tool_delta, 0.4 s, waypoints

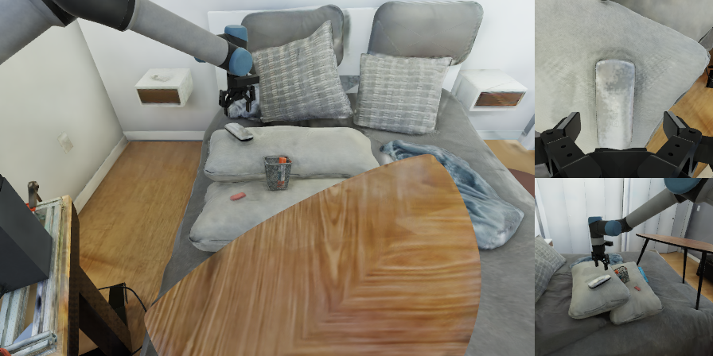R -117 570 1035, -4 100 -8, -82 -8 -57, 85. Camera 455, 0 66 75, 100 0 0

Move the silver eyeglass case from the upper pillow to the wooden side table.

R492486565495504505500
